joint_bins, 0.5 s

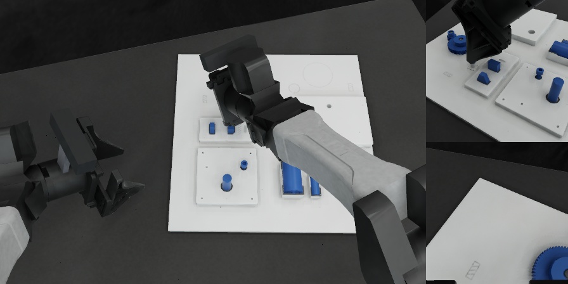R joints 12 131 97 -5 0 0, 578 -130 34, 76 16 -63, 21 -98 0, 11. L joints -6 120 87 -18 58 46, 471 76 90, 25 -88 -41, -96 -28 1, 73. Camera 169 6 763, 42 -11 -90, -27 -96 -1

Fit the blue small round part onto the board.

128 139 155 98 129 128 0 128 128 128 128 128 128 252
